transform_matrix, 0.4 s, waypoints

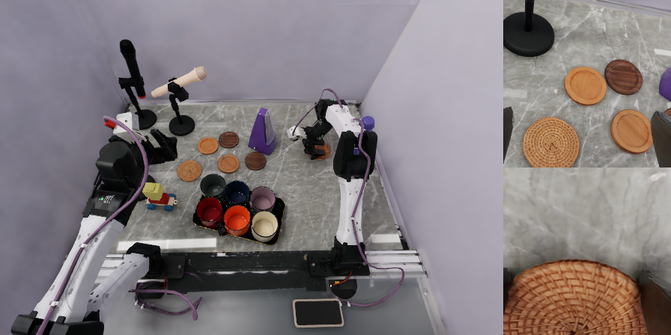R 469 -271 17, -7 37 -92, 98 20 0, 84. L 305 258 295, 98 -9 -18, -4 -96 27, 89. Camera -124 7 858, 51 -3 -86, -2 -100 2
right matrix: -0.185 0.980 -0.074 0.469 0.906 0.200 0.374 -0.271 0.381 0.002 -0.924 0.017; gripper: 0.084
left matrix: 0.193 -0.041 0.980 0.305 0.255 -0.963 -0.090 0.258 0.948 0.267 -0.175 0.295; gripper: 0.089

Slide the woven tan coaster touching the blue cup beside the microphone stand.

right matrix: -0.160 0.985 -0.064 0.474 0.927 0.172 0.333 -0.286 0.339 -0.006 -0.941 0.016
left matrix: 0.192 -0.041 0.981 0.305 0.255 -0.963 -0.090 0.258 0.948 0.267 -0.174 0.295
